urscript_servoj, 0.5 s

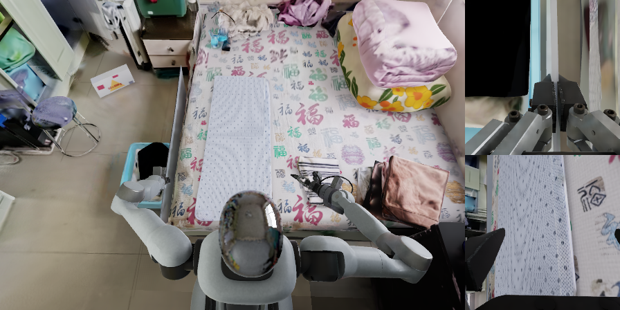R joints -55 19 -12 92 114 -17 -11, 475 -282 333, 61 56 -56, -9 -65 -75, 98. L joints 1 -46 97 -49 -112 1 -3, 554 487 119, 50 6 -86, 3 -100 -5, 5. Camera -112 26 1620, 49 3 -87, 3 -100 -1
servoj([-0.9603, 0.3348, -0.2168, 1.6143, 1.9894, -0.2918, -0.1930]) # right
rq_move(0) # right
servoj([0.0148, -0.8041, 1.6885, -0.8522, -1.9621, 0.0204, -0.0485]) # left
rq_move(242) # left

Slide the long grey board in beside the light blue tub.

rq_move(2) # right
servoj([0.0059, -0.8151, 1.6769, -0.8359, -1.9624, 0.0087, -0.0373]) # left
rq_move(255) # left
